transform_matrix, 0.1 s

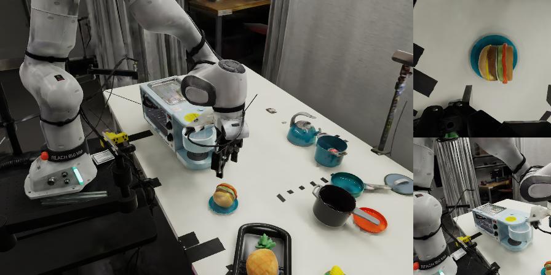R 434 -255 152, 0 1 -100, 83 55 0, 88. Camera 54 -949 805, 34 76 -56, 91 -41 0
matrix: -0.553 0.833 0.001 0.434 0.833 0.553 0.006 -0.255 0.004 0.004 -1.000 0.152; gripper: 0.088

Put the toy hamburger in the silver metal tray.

matrix: -0.574 0.819 -0.002 0.432 0.819 0.574 0.000 -0.254 0.001 -0.002 -1.000 0.113
